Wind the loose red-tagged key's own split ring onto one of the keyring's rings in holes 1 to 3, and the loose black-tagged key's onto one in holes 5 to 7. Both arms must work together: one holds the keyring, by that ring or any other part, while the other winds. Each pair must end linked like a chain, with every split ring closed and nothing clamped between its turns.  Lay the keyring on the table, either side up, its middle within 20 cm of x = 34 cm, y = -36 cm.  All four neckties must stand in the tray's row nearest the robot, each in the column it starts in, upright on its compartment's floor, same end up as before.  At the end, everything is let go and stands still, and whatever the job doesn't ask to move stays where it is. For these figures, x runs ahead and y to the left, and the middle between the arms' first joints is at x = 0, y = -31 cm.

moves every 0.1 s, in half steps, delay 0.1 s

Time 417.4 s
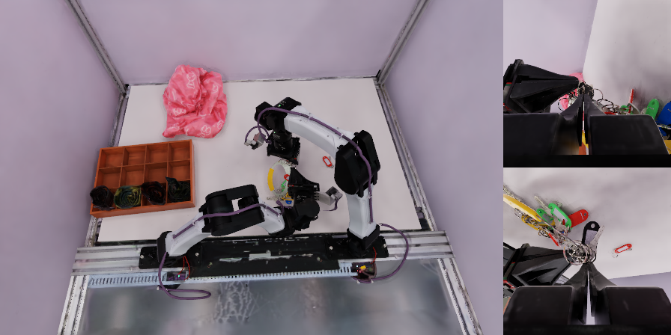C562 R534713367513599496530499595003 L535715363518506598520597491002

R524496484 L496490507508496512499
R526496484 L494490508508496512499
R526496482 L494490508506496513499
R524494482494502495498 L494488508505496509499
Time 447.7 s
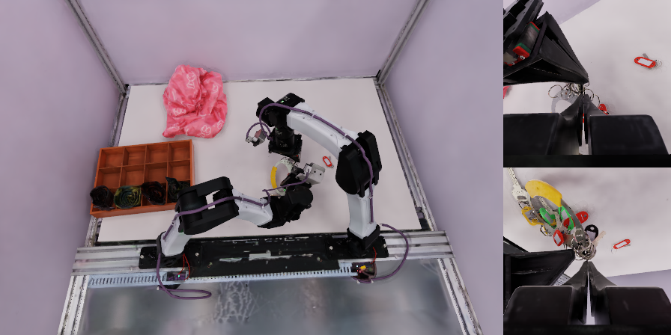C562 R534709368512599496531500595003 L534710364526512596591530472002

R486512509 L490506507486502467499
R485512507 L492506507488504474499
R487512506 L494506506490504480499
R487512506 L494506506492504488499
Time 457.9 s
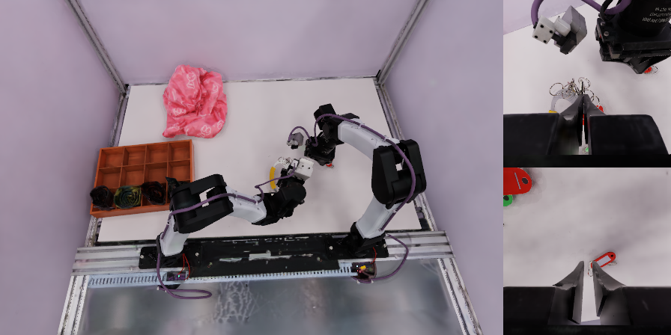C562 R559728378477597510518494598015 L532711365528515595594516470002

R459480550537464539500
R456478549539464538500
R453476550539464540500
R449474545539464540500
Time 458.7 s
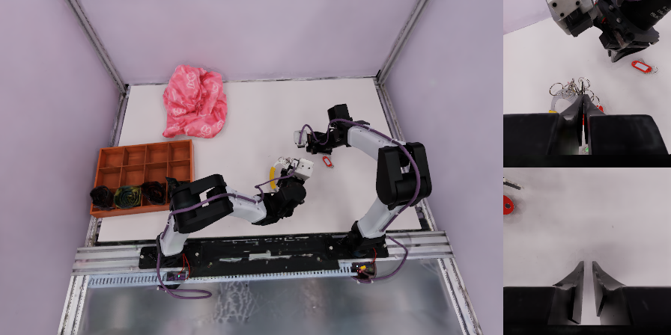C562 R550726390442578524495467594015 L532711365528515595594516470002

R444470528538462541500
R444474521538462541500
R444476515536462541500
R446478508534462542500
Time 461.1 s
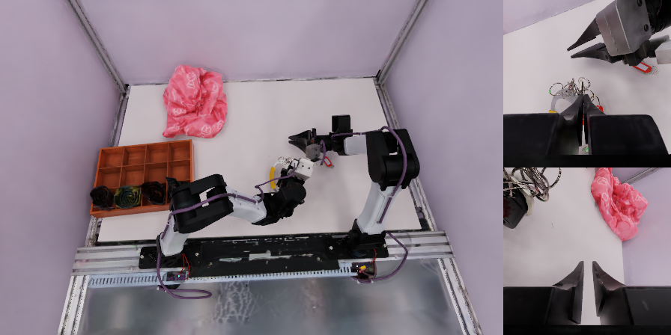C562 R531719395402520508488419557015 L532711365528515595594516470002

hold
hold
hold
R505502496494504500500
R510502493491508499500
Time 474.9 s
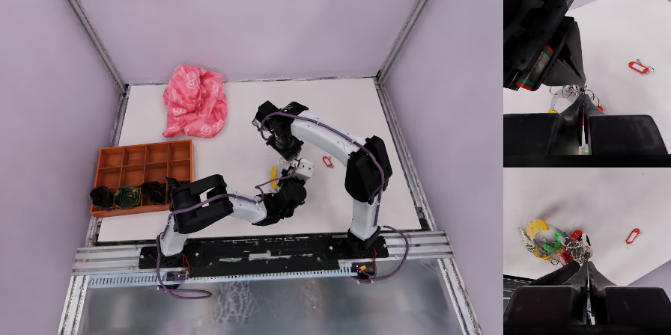C562 R532711370512597519572478566003 L533711365529515595594515469002

R502500493 L494504502
R502500493 L494504502
R502500493 L494504502
R502498493 L495504504
R501498496 L495502504
R501498496 L493502504
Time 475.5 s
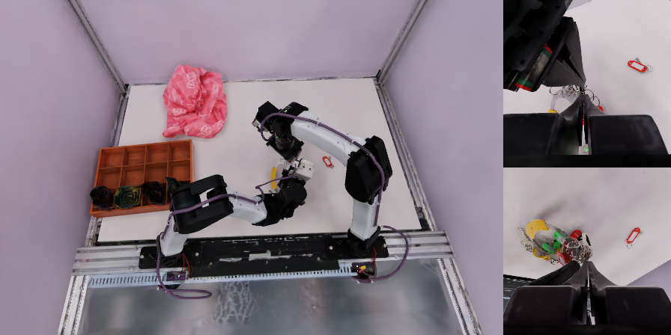C562 R532711369512598519572478566003 L533711364529515594594516468002

R501498496 L493502504
R501498496 L493502504
R501498496 L495502504
R501498496 L495502504
L495502504
L495502504
L495502504
L495502504
R501498496 L495502504
R502498493 L495502504
R504496493 L495502504
R506496492 L495502504
R505496490 L493502504
R505496490 L494502506
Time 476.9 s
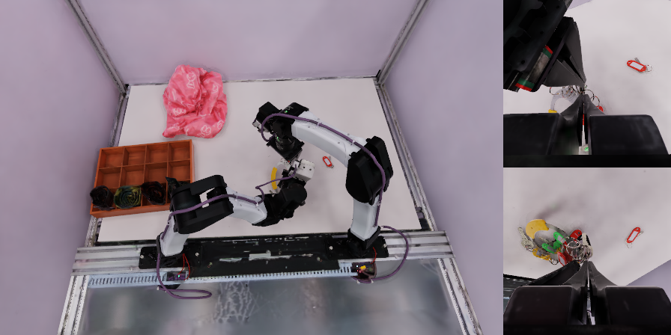C562 R532711369512597519572478566003 L534711364530515594593516468002

R507496489 L492502507
R507494489 L492502507
R507494489 L492502507
R509494487 L490502509
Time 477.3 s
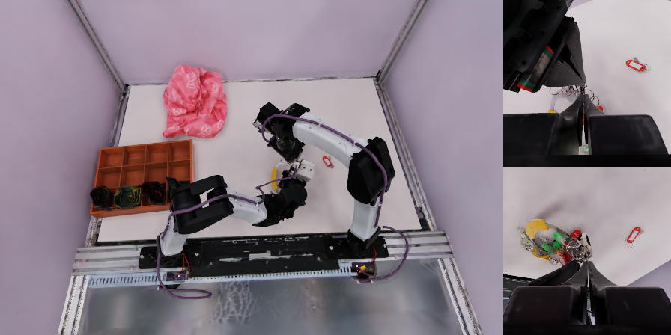C562 R532711369511597519572478566003 L534711364530515594593516468002

R507494488 L490502509
R507494489 L490502509
R507494489 L488502510
R507494489 L490502509
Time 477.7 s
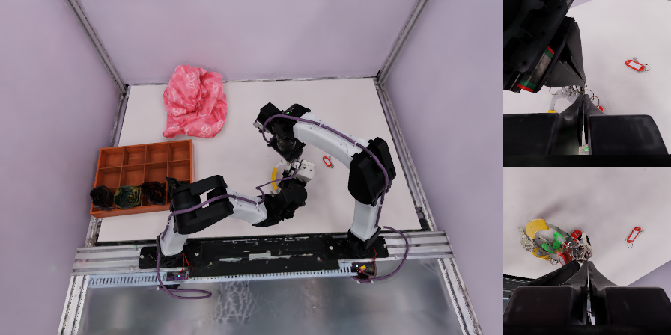C562 R533711368511597520572478566003 L534711363530515594593516467002

R507494489 L490502509
R507494489 L488502510
R507494489 L488502510
R507494489 L488502510
R507494489 L488502510
R507494489 L490502509
R507494489 L488502510
R507494489 L490502509
R507494489 L490502509
R506494492497498509498 L488502510
R505494494496496522498 L488502510
R503494497498494534498 L488502510
R500494500496494541498 L488502510
R497494503499494544498 L487502512500494500499
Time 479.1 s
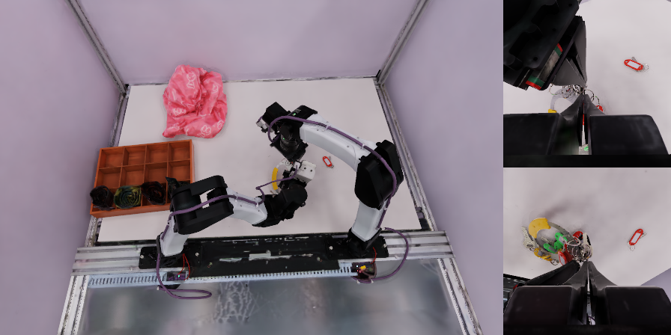C562 R534711368500598521574486566003 L535711363531515594593516466002

R494494506499492544498 L485502513500492500499
R490496509499492546498 L485502513501492502499
R489496512500494548498 L483502513501492502499
R487496512502494547498 L483502513501492502499
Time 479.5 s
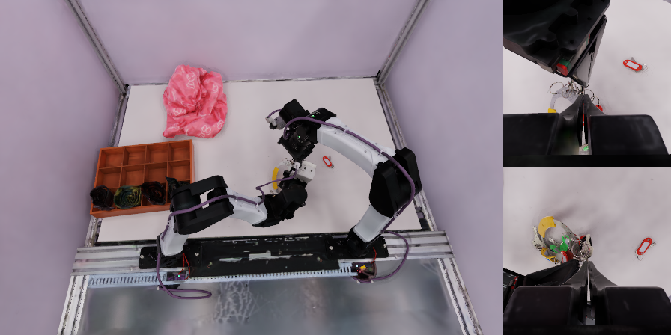C562 R534710368481596521575500566003 L535711363532515594593515466002

R486496515504496549498 L483502513501492502499
R482496518510496545498 L485502513500492500499
R481498520513496542498 L485502513500492500499
R480496523519496536498 L485502511500492500499
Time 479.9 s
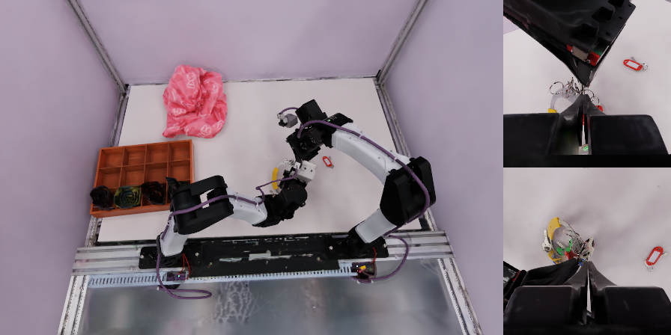C562 R535710368464590524575513565003 L535711363532515594593516466002

R478496525523496535498 L485502511500492500499
R480494523518496526498 L488500510499494498499
R482492522514496519498 L492498507
R483492520508496512498 L494498506
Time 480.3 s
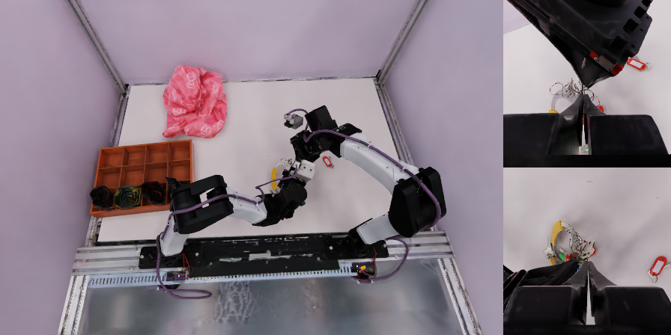C562 R534711368455584530574516566003 L534711364530516594593517467002

R485492519505496511498 L495498504
R486492517505496511498 L496498501
R486492517505496509498 L496498501
R488494516505498509498
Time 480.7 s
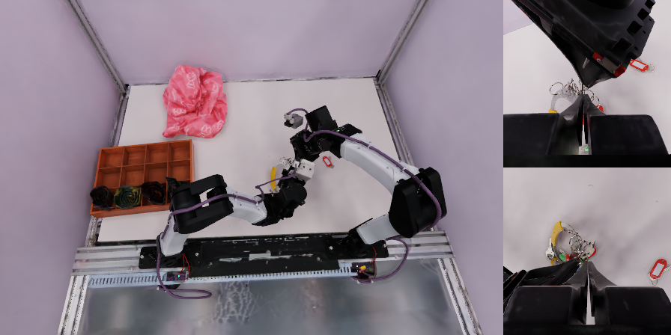C562 R534710369453583531573517566003 L533711365529515595594517469002

R490496514504498507498
R493496512504498505498
R495498510 L503504495
R496498507 L505504494
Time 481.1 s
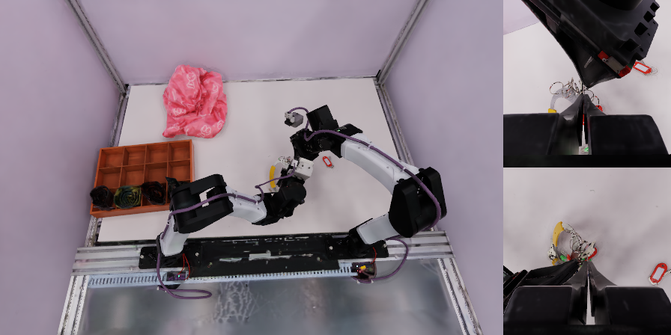C562 R533710370451582531572518567003 L532711365527515595594516471002

R496498507 L506504494
R498498507 L506502494
R498498507 L506502494
R499498504 L506502494
R499498504 L506502494
R501498504 L506502494
R499498504 L506502494
R501498504 L506502494
R501498504 L506500494
R501498504 L506500494
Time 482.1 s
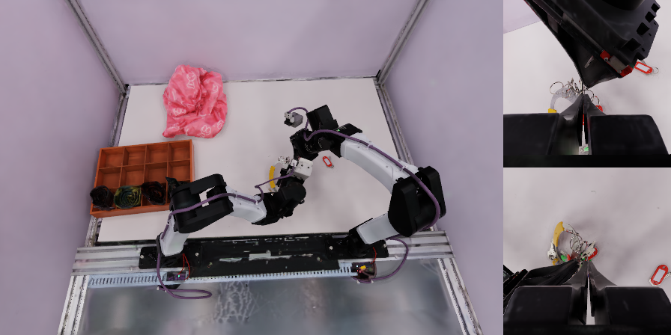C562 R533711370451582530572519567003 L532711365527515595594516471002

R501498504 L505500496
R501498504 L505500496
R501498504 L505500496
R501498504 L505500496
R499496504 L505500496
R499496504 L503500497
R499496504 L503500497
R499496504 L503500497
R499496504 L503500497
R499496504
R499496504
R499496504
R499496504
R499496504502500499514
R499496504502500499512
R497496505502500501511
R499498511
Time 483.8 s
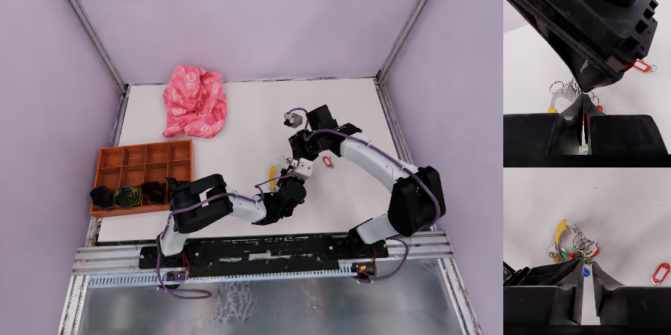C562 R533710369451582528571520567014 L532712365528516595594516469002

R500498513506502500500
R500498513506502500500 L498496501
R500498513506502500500
R500498513506502500500 L498496501
R501498510
R500500508 L498496501
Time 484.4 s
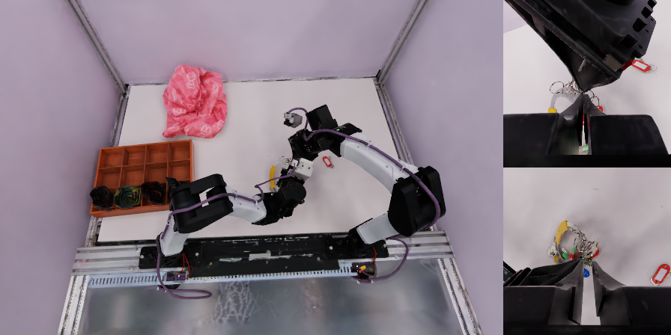C562 R532710369450582529571519568014 L532712365528516595594516469002

R504502505 L499496502
R505502503 L499496502
R504504501
R506504498
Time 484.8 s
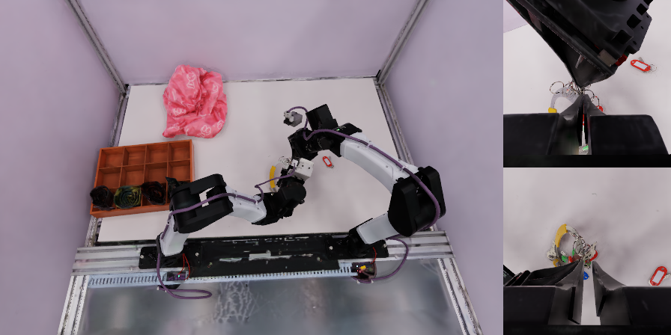C562 R532710370450581531571518568014 L532712365528516595594516469002

R503504497
R503504497
R503504495
R503504495
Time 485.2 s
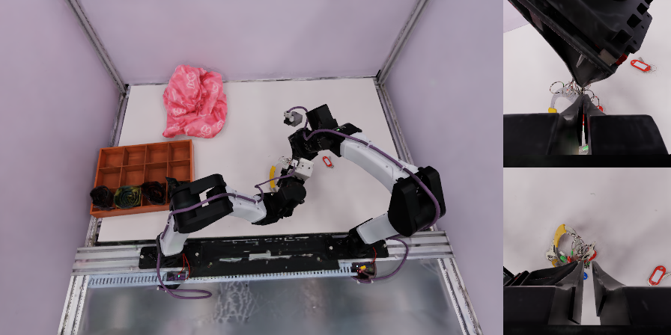C562 R532710370451581531572518567014 L532712365528516595594516469002

R501502498
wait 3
R501496498
R501494498
R503490497
R505488496
R508482493
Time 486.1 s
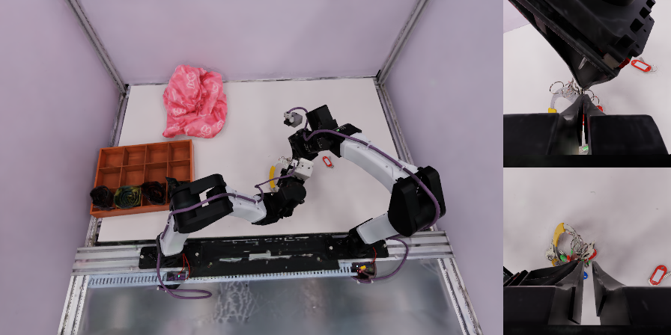C562 R532710370451582531572518567014 L532711365528516595594516470002

R510478493
R510478491498498499500 L502498499502500506499
R508478493496494495500 L504498499504500513499
R505480496495488489500 L504500499506500521499
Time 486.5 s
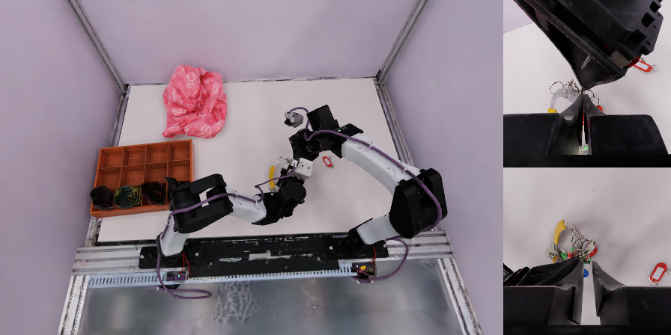C562 R533709369451582530572518567014 L532711365527516595594517470002

R504482499493482485500 L504500501508500525499
R502492499492480481500 L508502498509502531499
R507504496487478477500 L509508495511502534499
R508508491486476475500 L510514493510502539499
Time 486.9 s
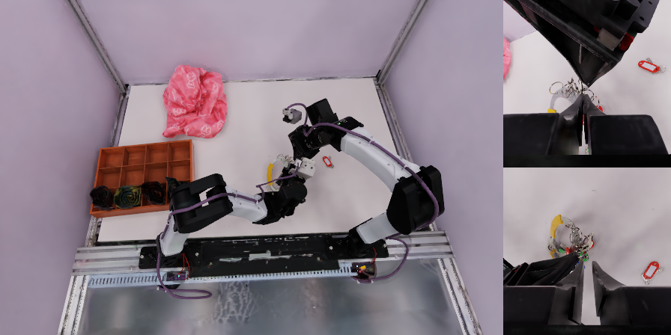C562 R533706370454585526569515571014 L531709367524514596592527473002

R508504491486474475500 L514520491510502541499
R507504489488474474500 L516526491509504543499
R509504487486474475500 L515528489510504547499
R509504487486474475500 L514528490510504547499
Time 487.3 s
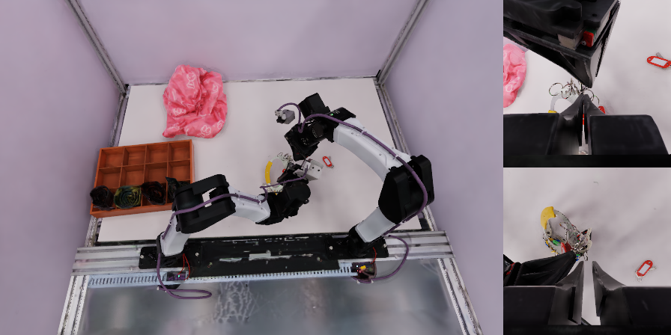C562 R533707370460590518563512577014 L531709367522513597587543475002

R509504489486476475500 L515526489511504549499
R509502489486476475500 L516526491511504549499
R510502486485474473500 L516526491511504551499
R510502486485474473500 L514526491511504551499
